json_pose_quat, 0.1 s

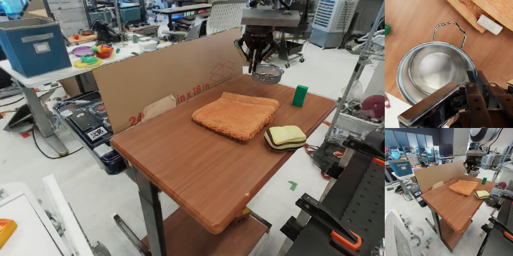R 674 -114 88, 2 0 -100, 75 66 2, 8. Camera 287 476 343, 61 -54 -58, -66 -75 -1
{"arm": {"position": [0.674, -0.114, 0.088], "rotation": [0.010, 0.412, 0.911, 0.005], "gripper": 0.008}}

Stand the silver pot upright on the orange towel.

{"arm": {"position": [0.661, -0.112, 0.103], "rotation": [-0.002, 0.424, 0.906, -0.001], "gripper": 0.000}}
